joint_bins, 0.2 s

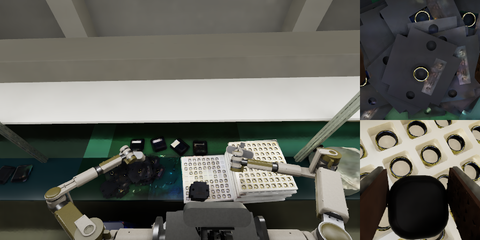R joints -21 61 -106 -144 -100 -82, 534 -294 260, 47 -36 -81, -42 -90 15, 43. L joints 24 37 -96 -63 64 -49, 529 419 136, 22 0 -98, -1 -100 0, 83. Camera -48 70 1342, 62 3 -79, 1 -100 -3

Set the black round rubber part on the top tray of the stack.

127 128 128 127 128 128 109 128 128 128 128 128 128 255
